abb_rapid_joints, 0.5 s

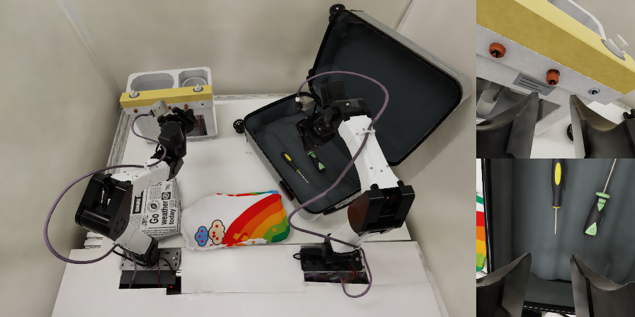R joints 7 91 94 -70 -13 -26, 327 -240 228, 36 27 -89, 59 -81 -1, 42. L joints -21 90 47 41 -27 -35, 463 195 238, 99 12 -1, 10 -82 57, 31. Camera -174 -17 949, 53 2 -85, 1 -100 -2
T_ROB_R: MoveAbsJ [7.0,90.7,93.7,-69.6,-13.1,-26.0], vmax, fine, tool0;
T_ROB_R: g_MoveTo 41.7;
T_ROB_L: MoveAbsJ [-20.8,89.8,47.2,41.3,-27.4,-34.9], vmax, fine, tool0;
T_ROB_L: g_MoveTo 31.2;

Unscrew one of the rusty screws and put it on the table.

T_ROB_R: g_MoveTo 41.8;
T_ROB_L: MoveAbsJ [-19.5,94.2,51.2,40.9,-25.9,-35.3], vmax, fine, tool0;
T_ROB_L: g_MoveTo 32.0;
